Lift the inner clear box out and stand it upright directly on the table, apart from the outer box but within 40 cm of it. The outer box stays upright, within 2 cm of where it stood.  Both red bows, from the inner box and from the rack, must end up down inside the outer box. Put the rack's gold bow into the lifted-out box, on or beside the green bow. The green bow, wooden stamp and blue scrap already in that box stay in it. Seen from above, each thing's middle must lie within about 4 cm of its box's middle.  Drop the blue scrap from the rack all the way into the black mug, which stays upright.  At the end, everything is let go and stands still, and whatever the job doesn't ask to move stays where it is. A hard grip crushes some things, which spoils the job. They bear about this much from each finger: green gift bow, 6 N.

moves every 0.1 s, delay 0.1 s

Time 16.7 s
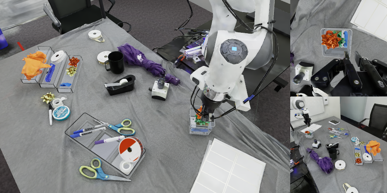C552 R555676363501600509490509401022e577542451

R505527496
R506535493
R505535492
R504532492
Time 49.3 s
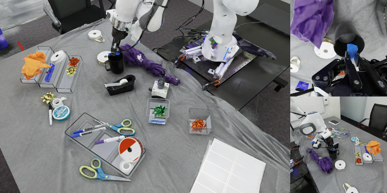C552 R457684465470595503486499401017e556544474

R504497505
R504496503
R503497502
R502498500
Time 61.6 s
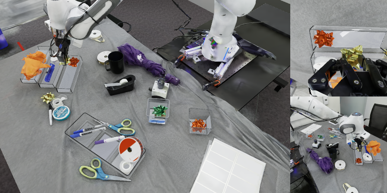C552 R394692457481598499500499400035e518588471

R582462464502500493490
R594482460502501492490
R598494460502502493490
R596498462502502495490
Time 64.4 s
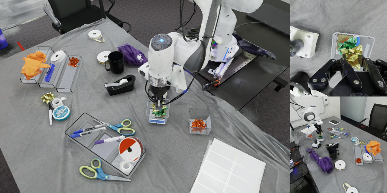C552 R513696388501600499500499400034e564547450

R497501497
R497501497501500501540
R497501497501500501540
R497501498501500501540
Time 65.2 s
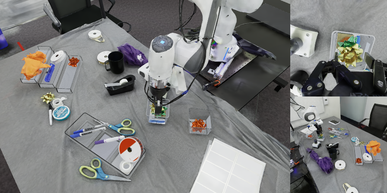C552 R512696387500600500500500400072e564547450

R501500500500500499507
hold
hold
hold
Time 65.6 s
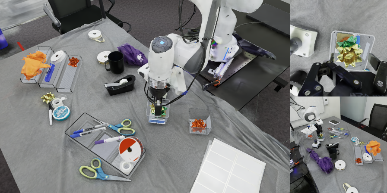C552 R512697387500600500500500400084e563548449

hold
hold
hold
hold
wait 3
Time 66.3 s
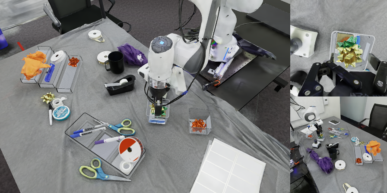C552 R512697387500600500500500400084e563548450

hold
R501490500
R502482501
R501468502
R500456504
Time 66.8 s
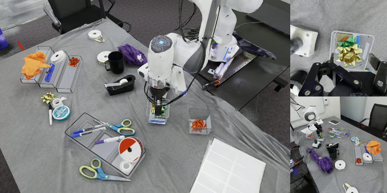C552 R512695387500600501500501400084e564547451

R487446514499500501483
R474441525499500501483
R456455540499500502486
R442471550499499502495
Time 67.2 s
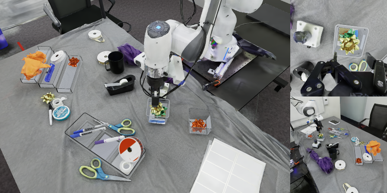C552 R507681390500600501500501400069e568542457

R435487555500499502500
R432497555
R432501552500499502500
R431503549
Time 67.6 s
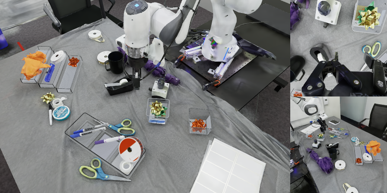C552 R488675407497600500499500400067e567541464

R430505548500499502500
R429506547
R427506547500499502500
R426505547
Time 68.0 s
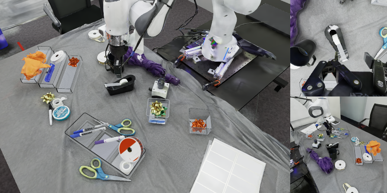C552 R467675424495600500499500400067e559543465

R425505547500498502500
R424505547501498502500
R424505547501498502500
R423506547501499502500
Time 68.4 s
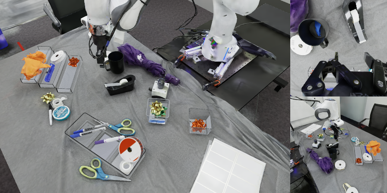C552 R449675438493600500499500400067e551548467

R422506547500499502500
R421506548500499503500
R420506548501498503500
R420507548501498503500
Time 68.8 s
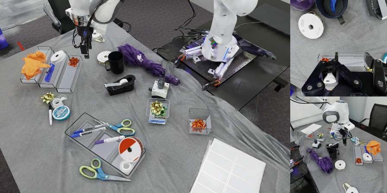C552 R426675455491600499498499400067e538558470

R421518546501498503500
R422529544501499503500
R437551532
R451569521
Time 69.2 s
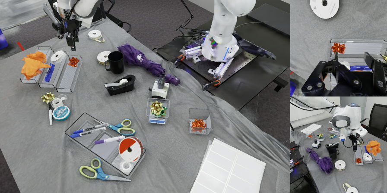C552 R407678471489599499498499400067e526571474

R467573507
R477568498501497502500
R480547495500497503500
R482529495500498504500
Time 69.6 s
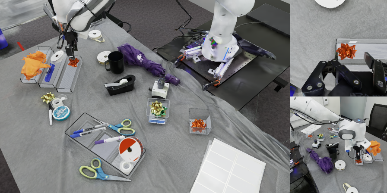C552 R401696476492600500498500400067e518587476

R483513497500498504500
R485503498500499505500
R487500498500499504500
R489500498500498504500
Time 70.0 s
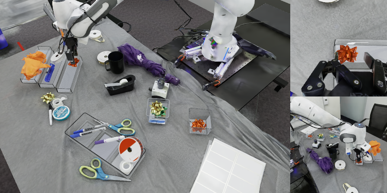C552 R399704475491600500498500400067e516594476

R490501498501498504500
R491502498501498503500
R493503498501499503500
R495503499
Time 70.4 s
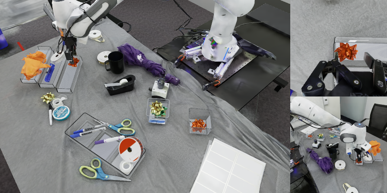C552 R398703475490599500499500400067e516594476

R497502499
hold
hold
hold
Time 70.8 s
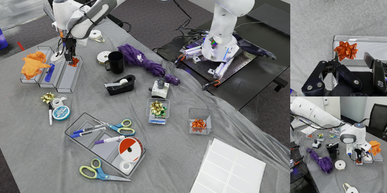C552 R397704474488599500500500400067e516595476

R500498501
R501499502
R501499502
R501499502
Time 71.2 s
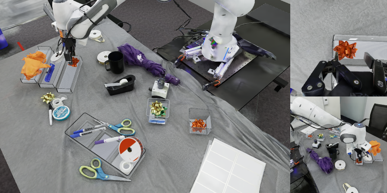C552 R396704474488599500500500400067e516595476

hold
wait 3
R502504500
R502509500
R502514500
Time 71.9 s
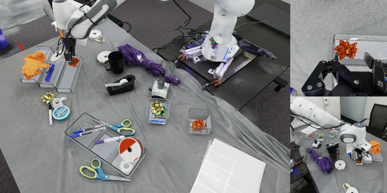C552 R396704475488599501500501400067e516595476

R501518500
R500517500
R498514500
R496508499
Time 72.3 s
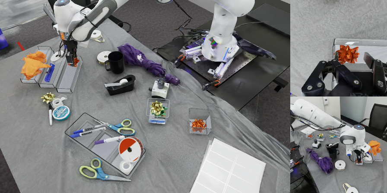C552 R398708475489599501500501400067e515597476

R496505500
R496504501
R496503501
R496503501
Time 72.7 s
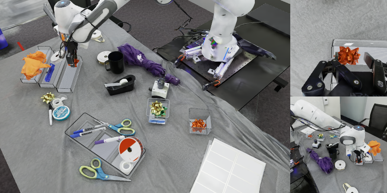C552 R398709474489599501500501400067e515598475

R496503501
R497502501499500501460
R498501501499500500460
R499500501499500500460
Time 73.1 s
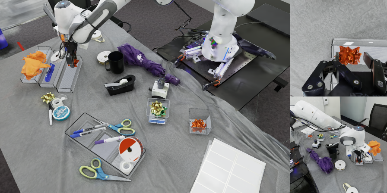C552 R397710474488599501500501400060e515599475

R500499500499500500460
R501499498499500500460
R501499498499500499464
R501500498499500499473
